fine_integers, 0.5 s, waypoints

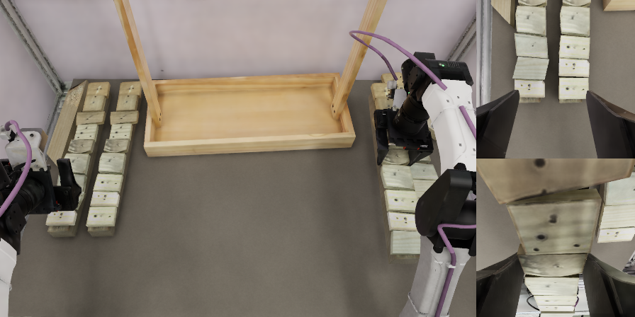R 412 -346 142, 4 -3 -100, -9 -100 2, 61. L 304 387 197, 76 1 -65, 2 -100 0, 79. Camera -20 6 875, 51 1 -86, 1 -100 -1
41183,-34636,14215,31112,-1365,621,6068,30407,38717,19695,-28459,-297,-13136,7941

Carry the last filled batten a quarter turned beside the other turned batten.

42340,-35743,11957,31304,-22,915,1925,30463,38739,19749,-28371,-272,-13252,7996
